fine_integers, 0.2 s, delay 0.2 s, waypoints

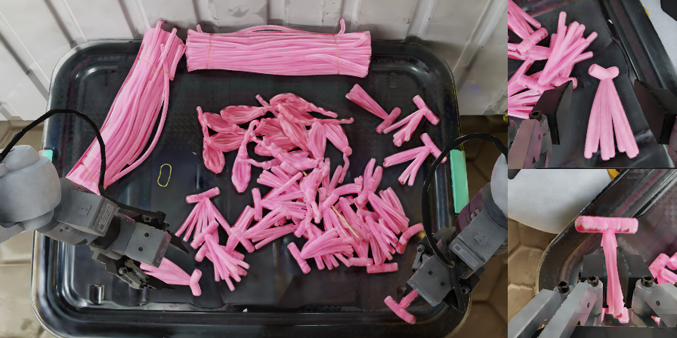R 238 -179 67, -33 33 -89, 71 70 0, 12. L 282 160 64, -21 -58 -79, -94 35 -1, 55. Camera 95 48 1150, 30 0 -95, -1 -100 0
23788,-17928,6667,-10405,-24747,-2551,1237,28185,16044,6426,14514,-21004,5069,5546

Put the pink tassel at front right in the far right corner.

23815,-17939,6739,-10516,-24705,-2606,0,27938,16262,5529,14480,-21003,5061,5632
